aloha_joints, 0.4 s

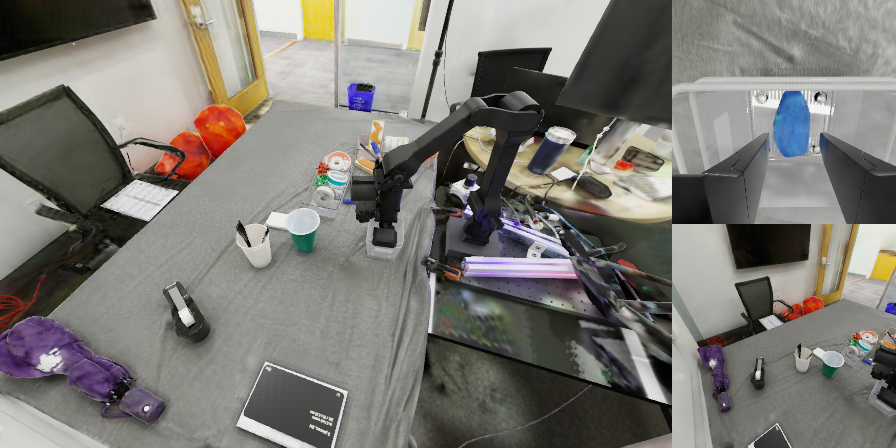R joints 18 99 55 -46 0 11, 262 86 65, 0 0 -100, 13 -99 0, 36. Camera 243 611 667, 20 -64 -74, -95 -30 0
[0.318, 1.727, 0.954, -0.801, 0.000, 0.187, 0.42]

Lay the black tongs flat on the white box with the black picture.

[0.320, 1.672, 1.017, -0.913, 0.000, 0.188, 0.44]
